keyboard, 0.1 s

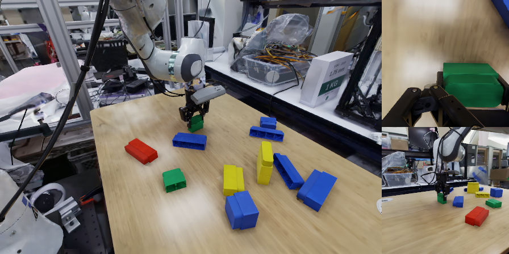R 1 444 694, 0 100 -1, -81 0 -58, 63. Camera 474, -2 55 83, 100 4 0

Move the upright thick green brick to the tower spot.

> x33
